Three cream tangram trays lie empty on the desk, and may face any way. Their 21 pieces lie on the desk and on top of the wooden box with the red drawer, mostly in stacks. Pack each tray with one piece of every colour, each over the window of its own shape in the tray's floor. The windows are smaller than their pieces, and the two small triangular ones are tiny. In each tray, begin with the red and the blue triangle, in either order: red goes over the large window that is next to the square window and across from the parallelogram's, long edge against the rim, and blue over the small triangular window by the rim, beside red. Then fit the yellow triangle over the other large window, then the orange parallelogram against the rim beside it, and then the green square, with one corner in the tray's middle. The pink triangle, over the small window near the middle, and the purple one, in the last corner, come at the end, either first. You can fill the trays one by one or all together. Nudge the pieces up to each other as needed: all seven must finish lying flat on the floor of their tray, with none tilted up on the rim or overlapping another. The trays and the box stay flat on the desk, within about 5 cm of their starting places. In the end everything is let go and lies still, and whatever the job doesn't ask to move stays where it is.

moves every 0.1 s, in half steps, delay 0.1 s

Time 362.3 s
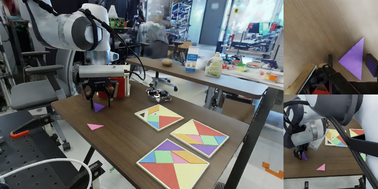C524 R463580392500600498404499471061e431428324

R497496492
R498494495
R498494495
R498494495
R497494497
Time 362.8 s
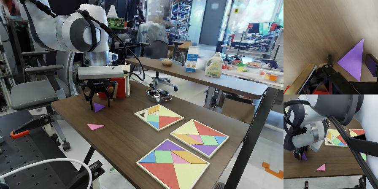C524 R463581392500600500405500470061e431428324

R497494501
R497494503
R498496504
hold
hold
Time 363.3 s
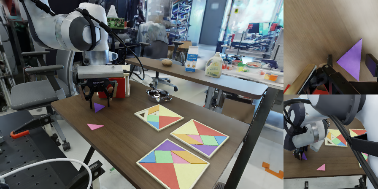C524 R463580392500600500405500470061e431428323

hold
hold
R501502498499500502460
R500504500499500502460
R500504500497500501460
R500504500498500499460
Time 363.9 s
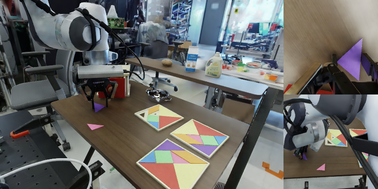C524 R463580392500600500405500470044e431428323

R498504499498500499460
R498504499498500499460
R498504499498500499460
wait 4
R500492500
R500482500
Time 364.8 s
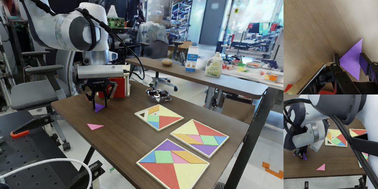C524 R463580392500600500405500470041e431427323

R501468494499520502490
R504456491500538500490
R510450472500570500490
R512446453503596499490
R510452432503612499490
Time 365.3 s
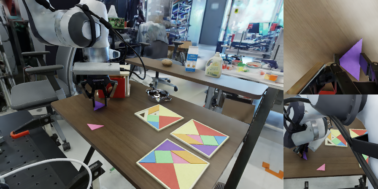C524 R464577390500600498401500490041e429425322

R509460421503620499490
R510468417503622499490
R513474416505624498490
R523480423506624496490
R532482427507624494490
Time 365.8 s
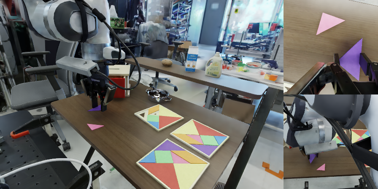C524 R466573376498600496420501560041e423419319

R550484446505624493490
R564484465505626493490
R573484493505626493490
R577488514506624496490
R579494535503624497490
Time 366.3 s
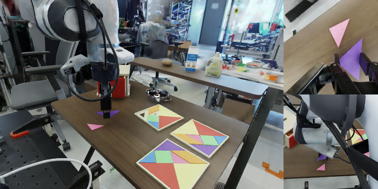C524 R475571366499600498486502599041e421418319

R582500547503624499490
R586508553501624498490
R588512554501624498490
R588516554501624498490
R589518552500624500490
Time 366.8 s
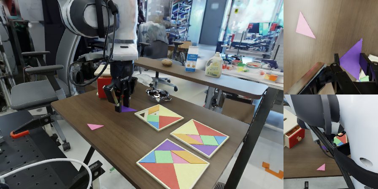C524 R488569372499600500560501580041e421423324

R584520548500624500490
R581520544500624500490
R568524539501610498490
R557528534499596497490
R542528525501570498490
